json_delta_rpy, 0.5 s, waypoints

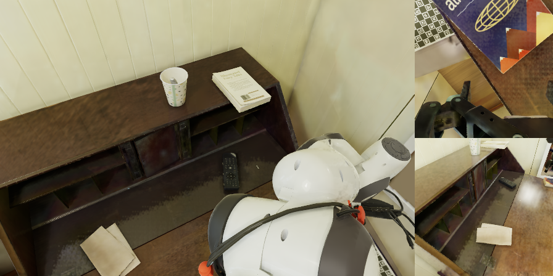R 318 -564 64, 9 -1 -100, 52 85 4, 89. Camera 148 -2 897, 57 -28 -77, -44 -90 0

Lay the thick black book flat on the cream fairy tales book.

{"arm": {"position": {"x": -59.1, "y": -39.2, "z": -74.3}, "rotation": {"roll": 7.0, "pitch": 1.4, "yaw": -45.1}}}
